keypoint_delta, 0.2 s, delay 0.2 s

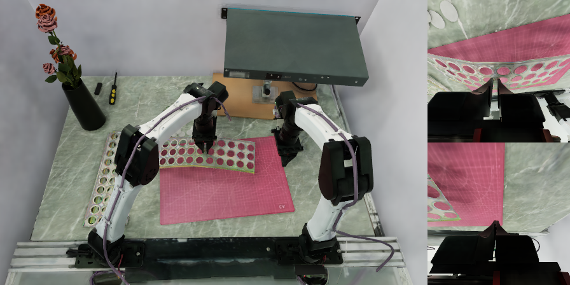R 253 872 457, 1 100 -1, 100 -1 10, 0. L -15 869 503, 7 100 5, 99 -7 -9, 9. Camera 949, 1 85 52, 100 -1 0

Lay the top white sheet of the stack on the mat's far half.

R500500500 L527498500487501506506499498
